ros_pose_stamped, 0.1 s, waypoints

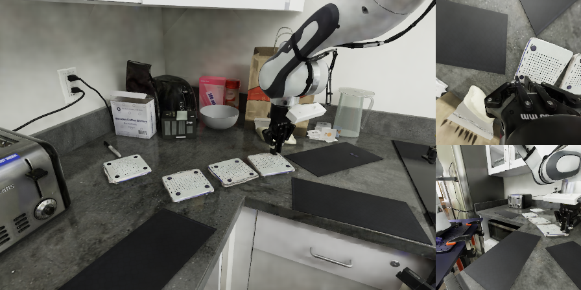R 702 -90 37, 2 0 -100, -28 96 -1, 21. Camera 42 357 447, 84 -30 -46, -33 -95 3
pose: {position: {x: 0.7015, y: -0.0904, z: 0.0373}, orientation: {x: -0.140, y: 0.990, z: -0.003, w: 0.008}}
gripper: {position: 0.0210}

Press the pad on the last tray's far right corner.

pose: {position: {x: 0.6950, y: -0.0893, z: 0.0459}, orientation: {x: -0.141, y: 0.990, z: 0.000, w: 0.004}}
gripper: {position: 0.0000}
